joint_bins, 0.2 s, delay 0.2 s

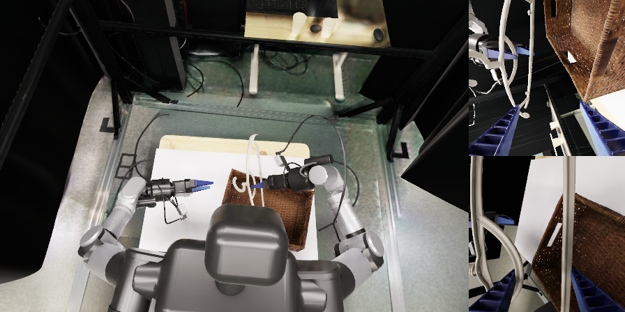R joints -34 -45 23 -88 -96 71 -89, 378 -87 247, 8 78 -62, 30 -62 -73, 65. L joints -20 46 -29 -71 -39 -61 121, 369 110 231, 19 -96 -22, 8 24 -97, 79. Camera -17 3 1400, 41 1 -91, 7 -100 2

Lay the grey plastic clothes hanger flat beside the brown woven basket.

129 139 121 150 107 138 113 61 116 121 124 136 130 121 121 200
